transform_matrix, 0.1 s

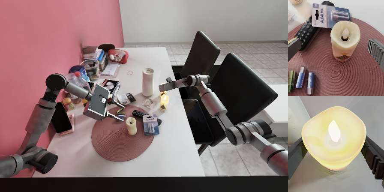R 813 -144 90, 66 25 -71, 36 -93 0, 52. L 535 117 159, 3 -70 -71, -100 -3 -1, 76. Base. Camera 143 -2 674, 71 0 -71, 0 -100 -1
right matrix: 0.659 0.358 0.661 0.813 0.253 -0.934 0.254 -0.144 0.708 0.001 -0.706 0.090; gripper: 0.052
left matrix: 0.014 -1.000 0.027 0.535 -0.712 -0.029 -0.701 0.117 0.702 -0.009 -0.712 0.159; gripper: 0.076
base: 0.000 0.000 0.000

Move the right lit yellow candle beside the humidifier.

right matrix: 0.659 0.360 0.660 0.813 0.254 -0.933 0.254 -0.144 0.708 0.000 -0.707 0.087; gripper: 0.011
left matrix: 0.013 -1.000 0.028 0.535 -0.712 -0.029 -0.702 0.117 0.702 -0.011 -0.712 0.159
